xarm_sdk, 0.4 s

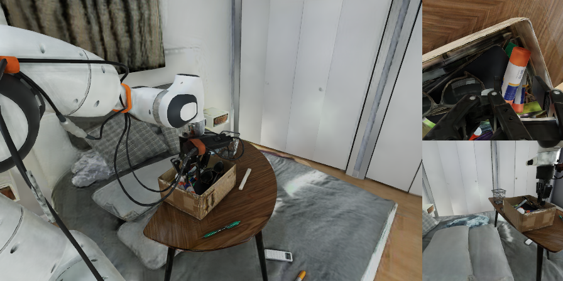R 410 85 129, -6 0 -100, -92 39 6, 42. Camera -52 -343 590, 72 53 -45, 57 -82 -5
arm.set_servo_cartesian([410.4, 84.6, 129.1, 176.7, -1.2, -112.6])
arm.set_gripper_position(402)

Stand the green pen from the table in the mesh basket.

arm.set_servo_cartesian([413.6, 43.6, 135.3, 173.7, -8.2, -134.1])
arm.set_gripper_position(404)
